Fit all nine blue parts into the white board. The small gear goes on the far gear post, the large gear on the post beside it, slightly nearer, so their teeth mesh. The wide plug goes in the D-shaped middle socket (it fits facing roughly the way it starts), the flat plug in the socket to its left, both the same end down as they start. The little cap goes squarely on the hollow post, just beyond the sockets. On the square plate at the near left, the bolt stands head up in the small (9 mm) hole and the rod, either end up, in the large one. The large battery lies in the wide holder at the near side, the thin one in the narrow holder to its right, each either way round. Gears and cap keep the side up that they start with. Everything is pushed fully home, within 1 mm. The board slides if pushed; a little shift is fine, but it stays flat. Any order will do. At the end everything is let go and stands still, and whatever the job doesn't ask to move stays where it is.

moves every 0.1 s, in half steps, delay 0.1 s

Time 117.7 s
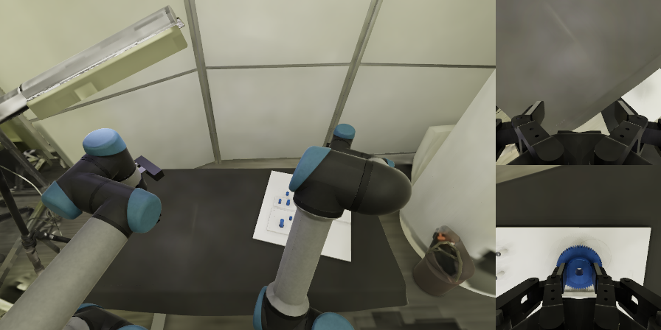C545 R586730438500600500596499473031 L421666357502600502578500437085

R287498515
R353496507
R406496502
R448494501
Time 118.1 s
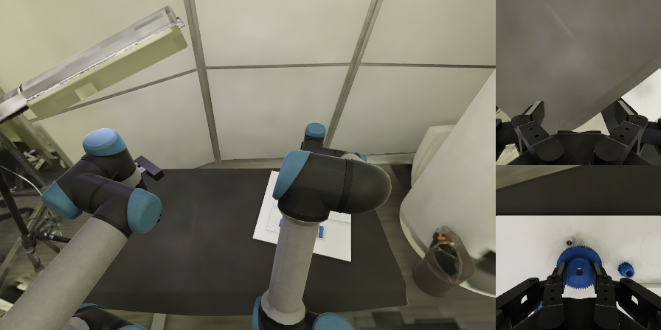C545 R562730440500600499596499473031 L421666357502600502578500437085

R474494500
R488494501
R494494502
R498496502
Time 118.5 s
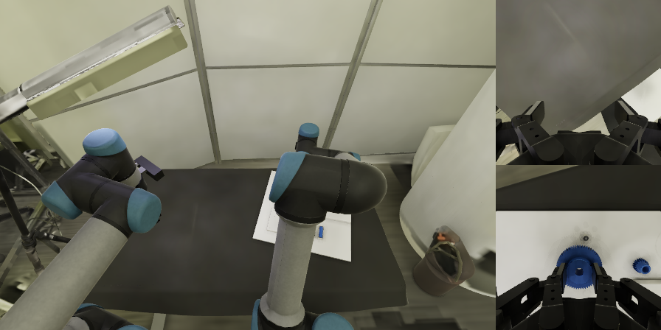C545 R556730440500600499596499473031 L421666357502600502578500437085

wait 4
R502502500
R500504500
R500506500
R500508500
R500510498
R500512498
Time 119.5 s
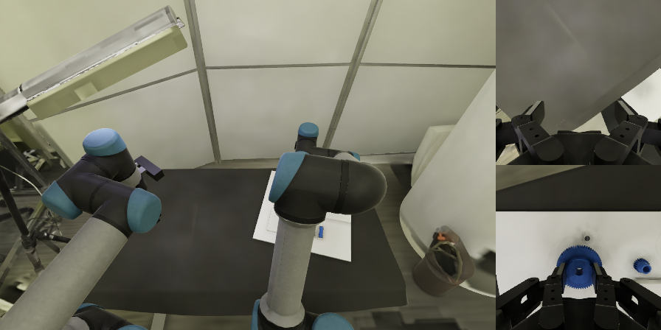C545 R556730441501600500596499473031 L421666357502600502578500437085

R500514498
R500514498
R500514498
R500514496
